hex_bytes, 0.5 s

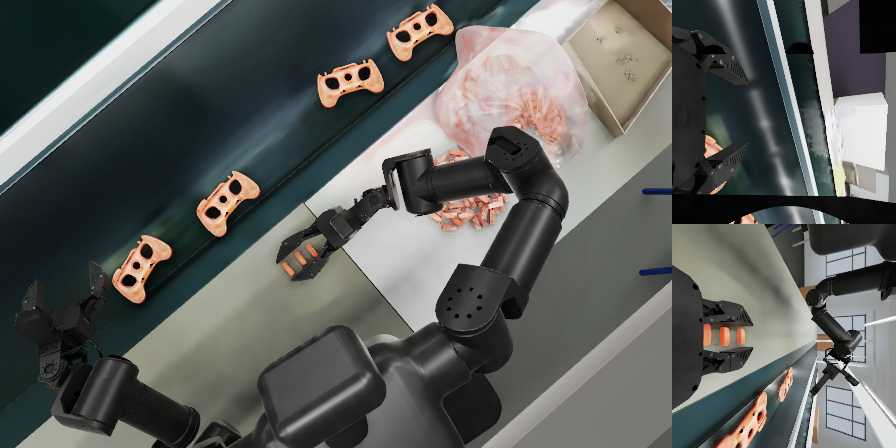R -103 1330 -36, -72 33 -61, -64 0 77, 43. L -548 1239 -32, -28 60 75, 94 3 33, 108. Camera 1350, 0 100 5, 100 0 0

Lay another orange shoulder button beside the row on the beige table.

86C7FC7DB8037F47F497D800800800800800800000
